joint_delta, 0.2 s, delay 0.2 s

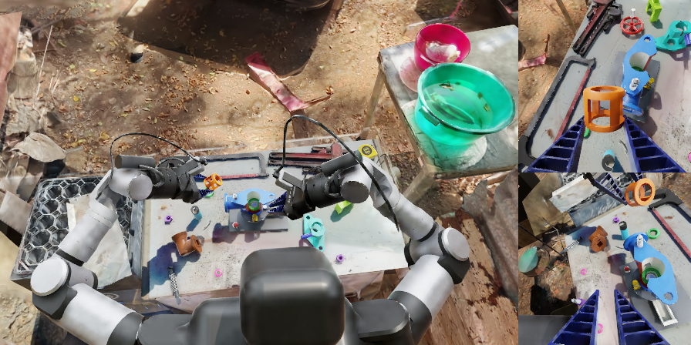R joints -53 -57 28 -111 -102 70 -104, 358 -24 272, 3 78 -62, 93 -26 -28, 20. L joints -54 74 -41 -94 110 56 137, 465 166 233, 28 -65 -71, -94 -35 -4, 45. Camera 18 17 1204, 44 -1 -90, -6 -100 -2

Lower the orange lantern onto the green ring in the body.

R403550534568493565456499 L604499575417529470536486
